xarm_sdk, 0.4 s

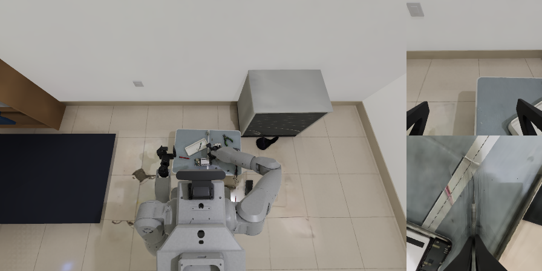R 450 -105 13, 7 5 -100, 54 -84 0, 3. L 447 249 283, 93 0 -37, 0 -100 0, 89. Camera 56 -3 1558, 36 -1 -93, 0 -100 1
right.set_servo_cartesian([449.9, -105.0, 13.0, -179.8, -4.8, 32.7])
right.set_gripper_position(31)
left.set_servo_cartesian([447.0, 249.3, 283.3, -179.4, -68.1, -0.7])
left.set_gripper_position(838)

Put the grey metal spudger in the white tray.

right.set_servo_cartesian([450.5, -107.4, 25.5, -180.1, -4.4, 32.7])
right.set_gripper_position(0)
left.set_gripper_position(845)
